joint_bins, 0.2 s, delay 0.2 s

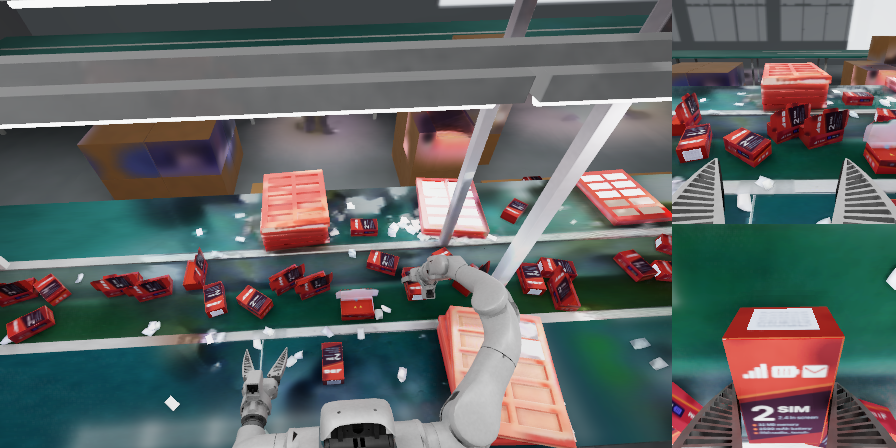R joints 51 -41 -139 -66 -49 29 11, 691 -347 71, 45 1 -89, -1 100 1, 96. L joints 127 -3 -9 -164 -6 18 -6, 343 256 231, 93 -1 -36, -1 -100 0, 119. Camera -107 34 1324, 68 -3 -73, -6 -100 -2

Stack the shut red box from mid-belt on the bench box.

125 127 131 129 126 129 128 116 128 128 128 128 128 128 128 253
